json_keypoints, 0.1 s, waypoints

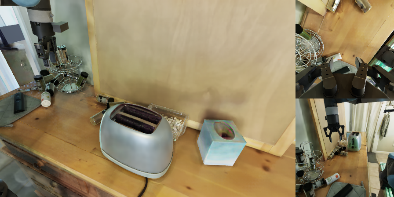R 424 79 257, -8 5 -100, -84 -54 4, 54. Camera 35 -561 526, 75 34 -57, 44 -90 5
{"arm": {"points": [433.4, 72.4, 376.3, 454.7, 98.5, 255.3, 392.5, 58.7, 258.4]}}

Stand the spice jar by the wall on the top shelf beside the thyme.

{"arm": {"points": [414.9, 62.0, 361.4, 432.8, 90.5, 240.5, 374.1, 46.0, 243.8]}}
